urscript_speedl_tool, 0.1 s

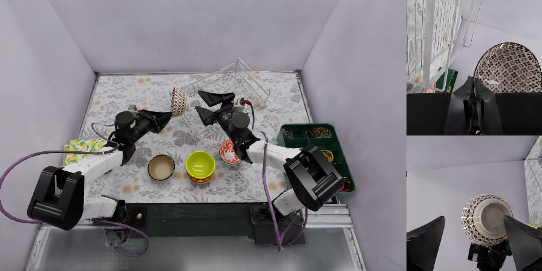R -14 622 489, -52 -8 85, -15 99 0, 85. L -138 690 477, 58 22 79, -3 -96 29, 4. Camera 888, -1 88 48, 100 1 0

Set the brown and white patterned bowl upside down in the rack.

speedl(in_tool([-0.001, 0.005, -0.001, -0.04, -0.04, 0.00]), a=5) # right
rq_move(2) # right
speedl(in_tool([-0.002, -0.002, 0.005, 0.00, 0.00, 0.00]), a=5) # left
rq_move(255) # left
